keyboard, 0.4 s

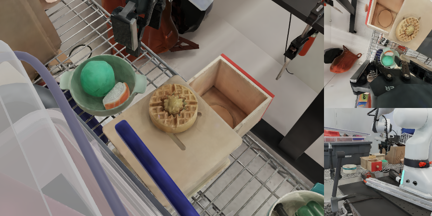R -32 417 333, -11 99 -7, -45 -11 -88, 63. Camera 569, -1 89 45, 100 1 0

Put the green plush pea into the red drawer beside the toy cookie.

> a35 f8 w2 k1 e16 z9
